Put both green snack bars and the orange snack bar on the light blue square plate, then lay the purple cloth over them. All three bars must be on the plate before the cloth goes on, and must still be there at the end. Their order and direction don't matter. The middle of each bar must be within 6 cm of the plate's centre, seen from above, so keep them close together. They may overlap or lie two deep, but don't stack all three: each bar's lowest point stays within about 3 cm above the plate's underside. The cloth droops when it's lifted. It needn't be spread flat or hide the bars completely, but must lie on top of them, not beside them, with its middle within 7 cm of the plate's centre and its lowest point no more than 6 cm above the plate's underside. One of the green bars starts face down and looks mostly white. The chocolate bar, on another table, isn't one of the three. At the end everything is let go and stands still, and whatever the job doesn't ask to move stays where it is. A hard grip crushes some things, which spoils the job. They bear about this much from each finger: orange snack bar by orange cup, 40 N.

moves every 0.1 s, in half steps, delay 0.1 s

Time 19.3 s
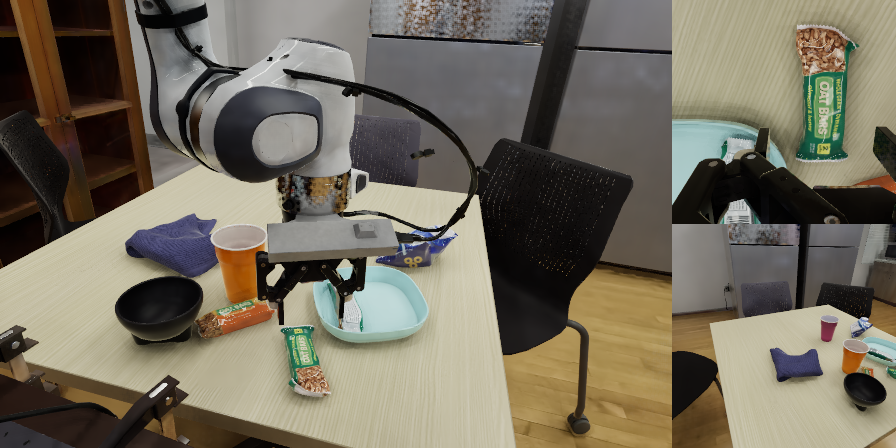C526 R494595362500600500402500478078e453434320

R486488483
R488488486
R490488488
R491490489
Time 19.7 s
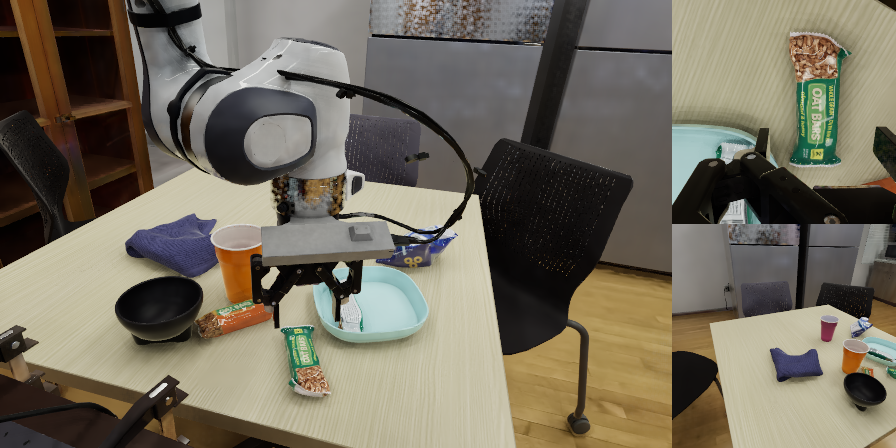C526 R494595361500600500403500478078e453434319

R492490491
R492490491
R492490491
R495490491
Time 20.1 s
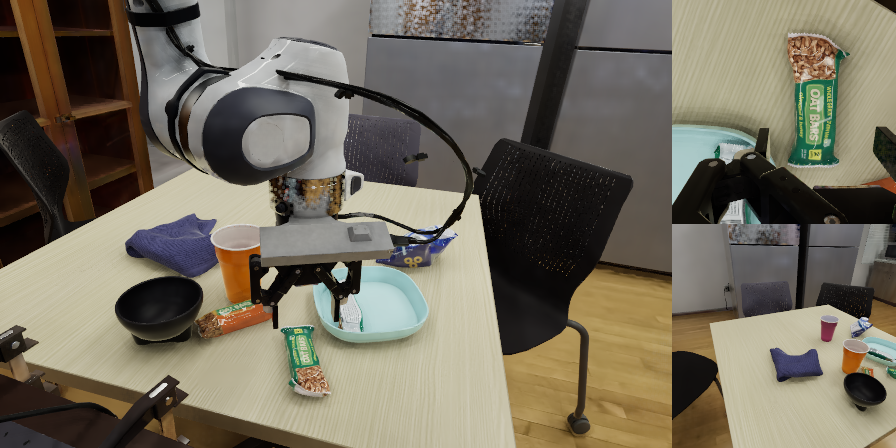C526 R493595360500600500403500477078e453434319

R496492493
R499494496
hold
hold
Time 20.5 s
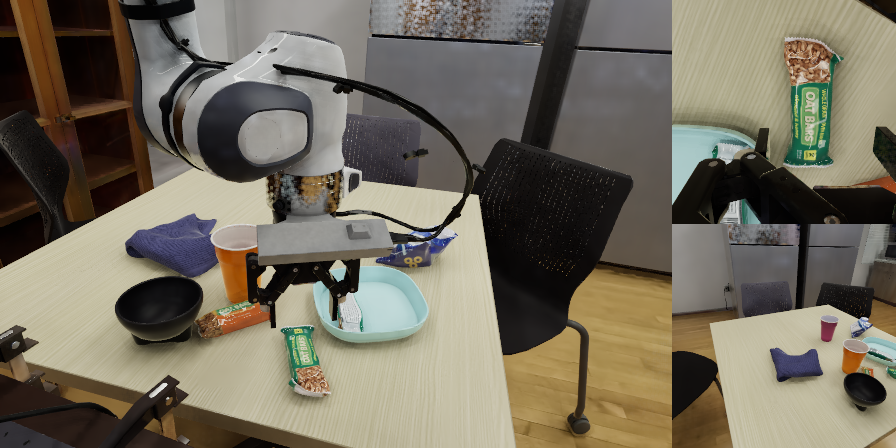C526 R493593359500600500403500476078e452432317

hold
R500504503
R501504502
R501504502
R501504502
R501504502
R501504502
R501504502
R501504502
R501504502
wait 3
R503502503
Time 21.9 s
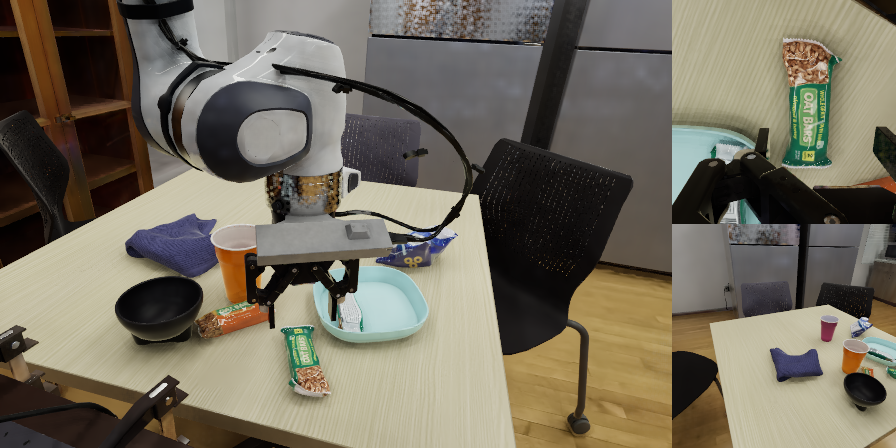C526 R492594359500600500403500476078e452432317

hold
hold
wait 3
R500528500
R501558502500498500500
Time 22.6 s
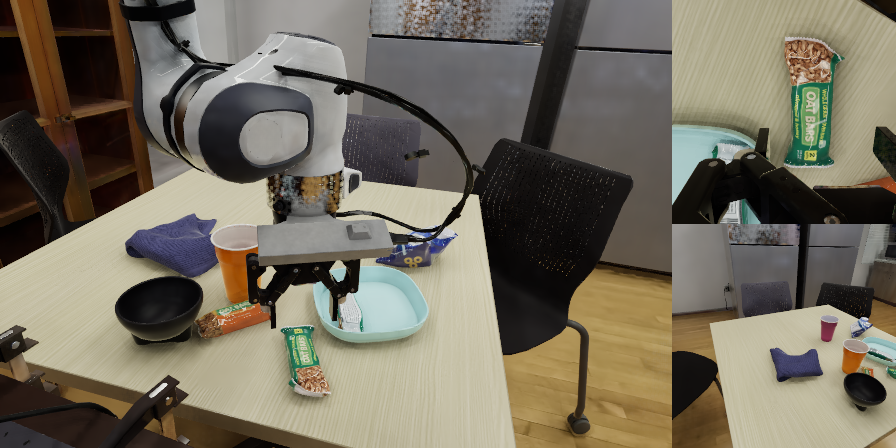C526 R493594359500600500403500476078e453433318

R501558502
R501572502
R504578502
R505570503
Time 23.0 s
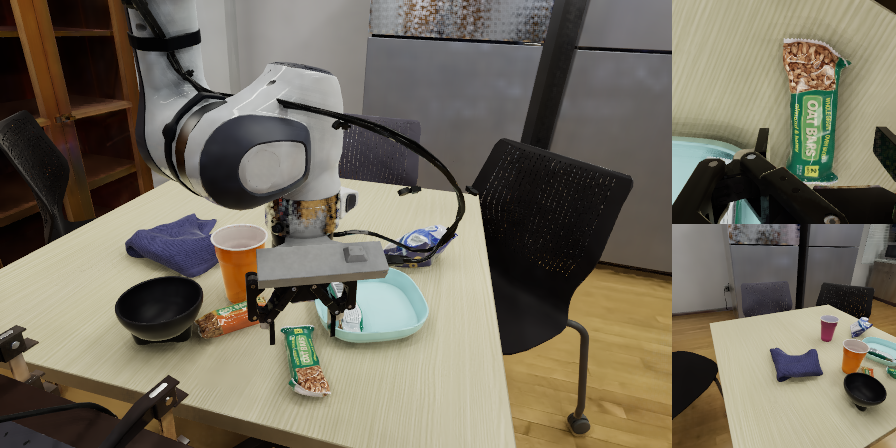C526 R492602359500600500403500476078e456438322

R507564505
R507542505
R507522505
R505508503
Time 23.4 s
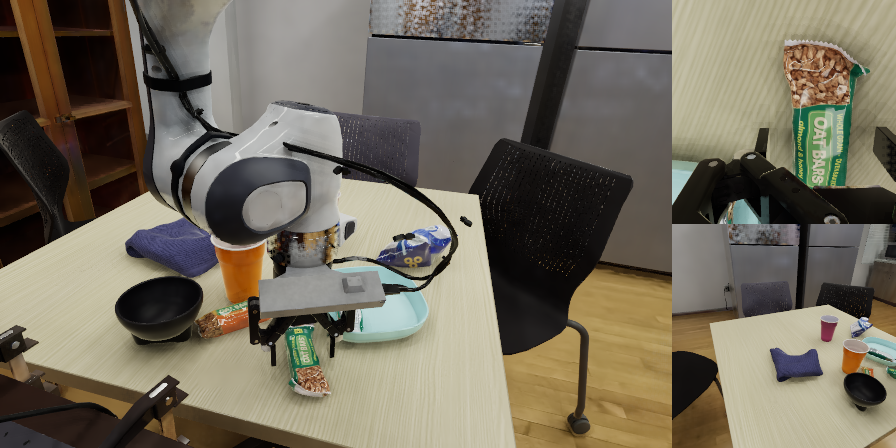C526 R492611359500600499403500476078e461445327

R504500502
R503496500501496502460
R502498499500496500460
R500498497500496500460
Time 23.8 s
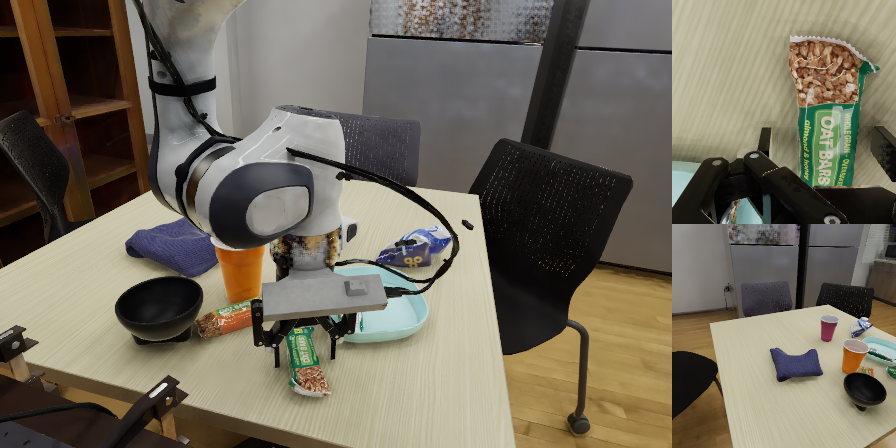C526 R493611360500600500403500476069e462446327

R497498497500498500460
R497498497500498500460
R497498497500500500460
R497498497500500500460
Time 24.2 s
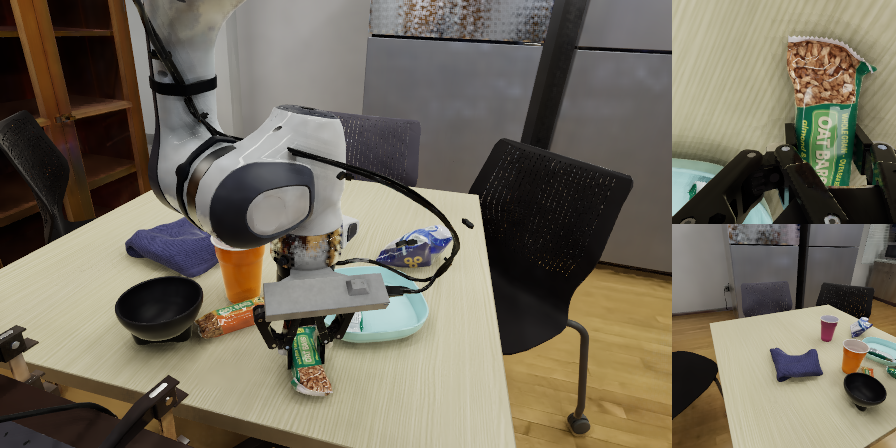C526 R493611360500600500403500475042e462446327

R497498497500500500460
R497498497500500500460
R497498497
R497498497
R497498497
R497500497
R493468498
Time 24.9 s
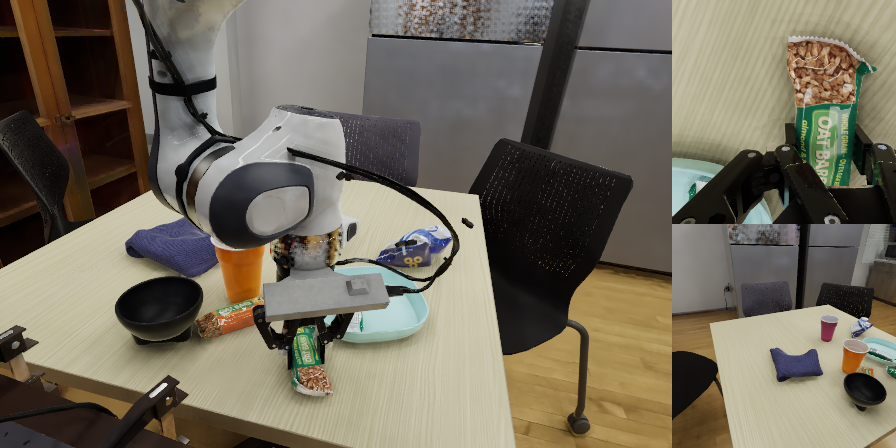C526 R493611360500600500403500474042e461445326

R490436500
R484412503
R478396505
R477408504
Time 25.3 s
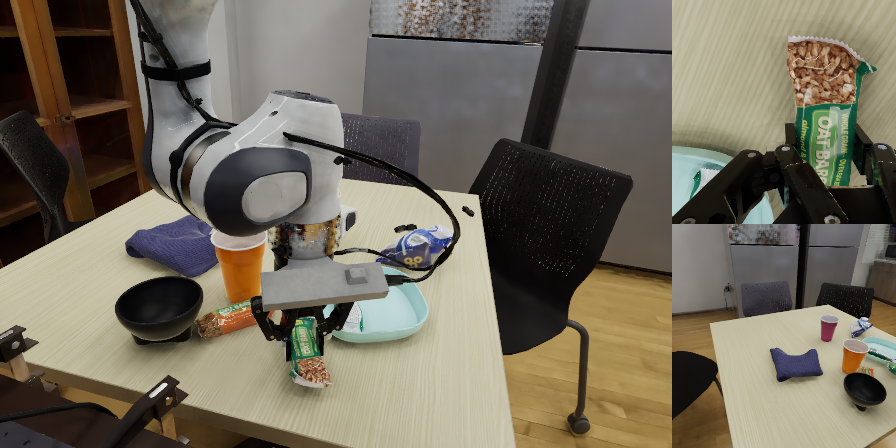C526 R493606360500600501403501474042e459442324

R478424502
R485450497
R489468496496506501490
R493482495496506501490
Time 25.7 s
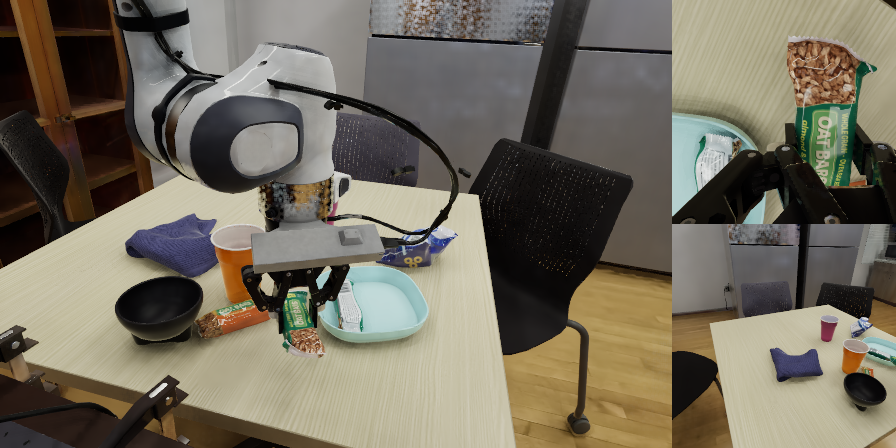C526 R490596361500600502404501472042e454434319

R496490498496506501490
R497492500496506501490
R498492501496506501490
R500492503496506501490
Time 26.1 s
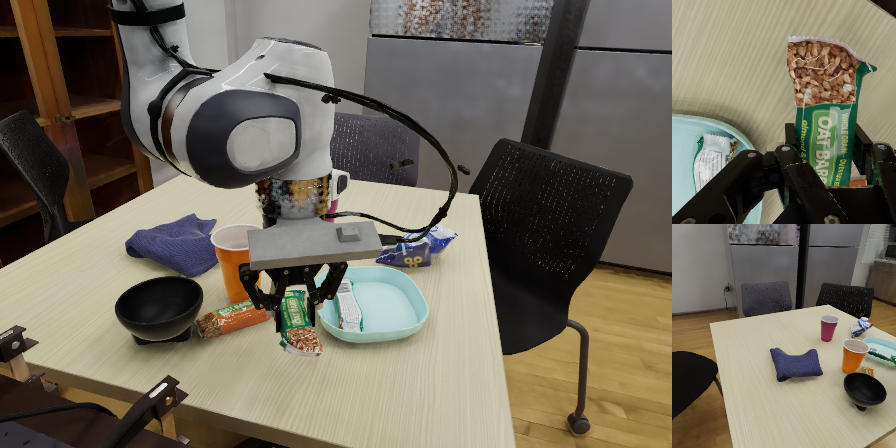C526 R490595360500600501404500473042e453433318

R501492504
R502492506
R504496505
R505500503
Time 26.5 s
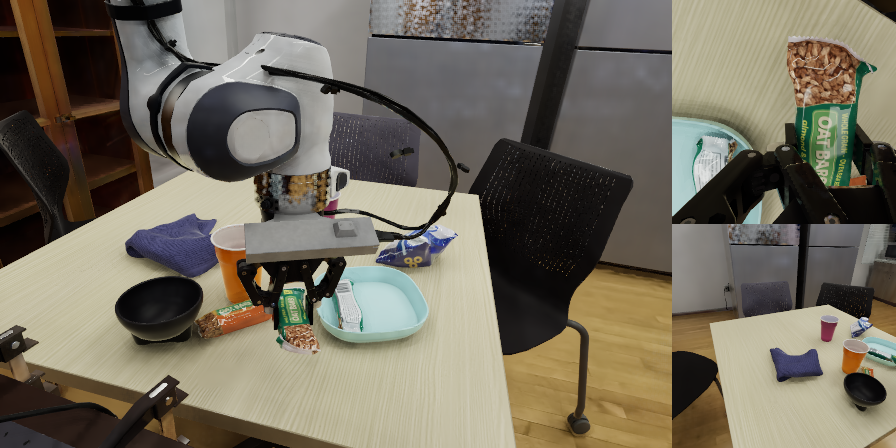C526 R489594361500600500403500475042e451432318

R504502502
R503504500
R502504499
R500504500
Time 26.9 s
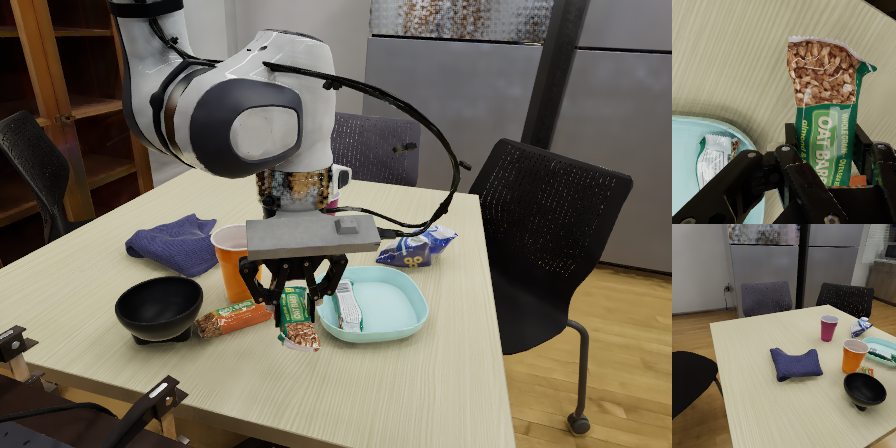C526 R489593361500600500403500475042e451432318

R500504500
R500504500
R502504499
R502504499
R502504499
R502504499
hold
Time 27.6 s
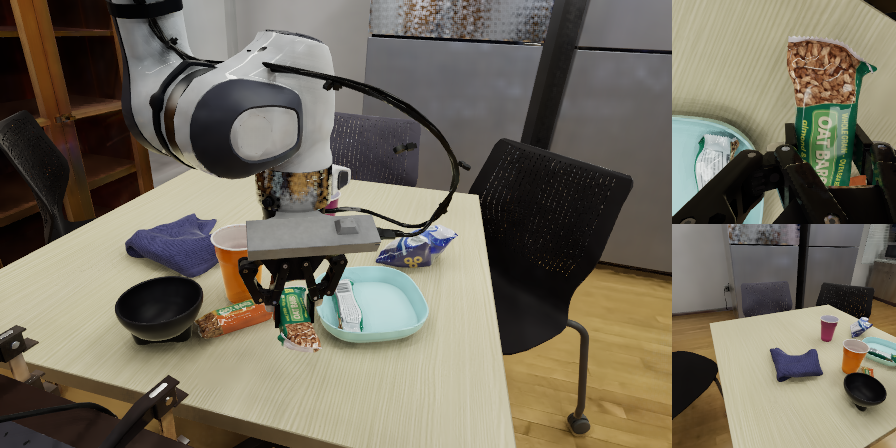C526 R489594361500600499403499475042e451432318

hold
hold
hold
hold
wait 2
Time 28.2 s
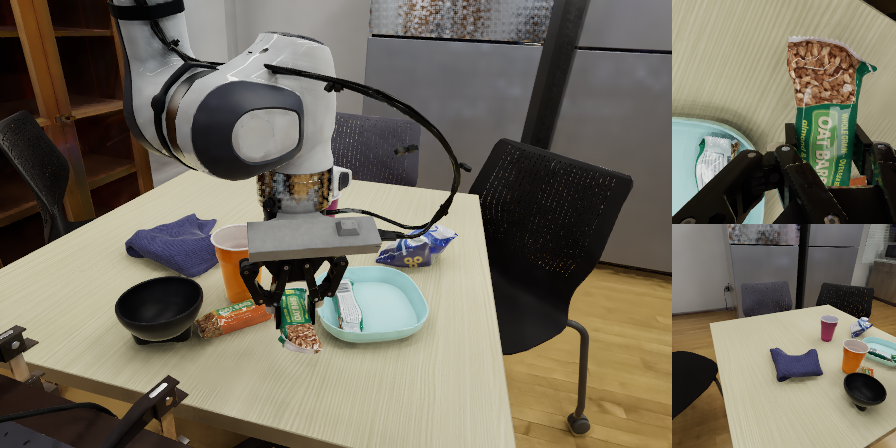C526 R490594361500600499403499475042e452433319

hold
R522498521
R544498541502502499490
R551498546
R561500551
R566502554498504501490
